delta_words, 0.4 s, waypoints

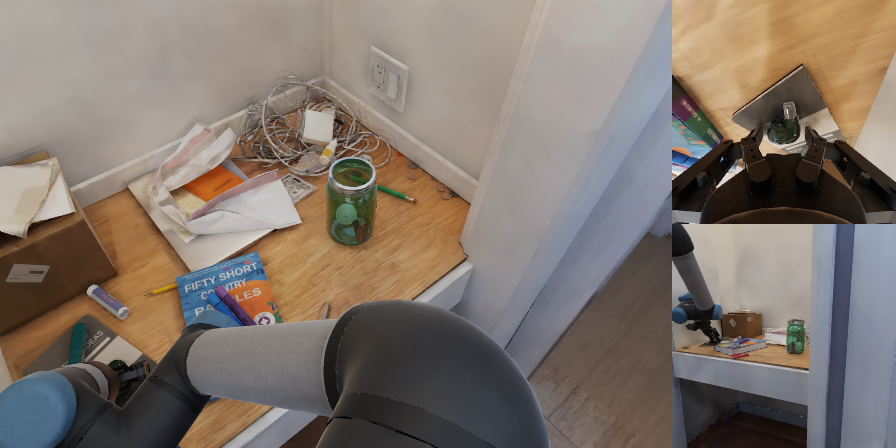R -351 730 295, -17 86 47, -94 0 -35, 65. Camera 759, 0 76 64, 100 0 0

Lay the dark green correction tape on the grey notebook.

R right 1 up 15 open 1
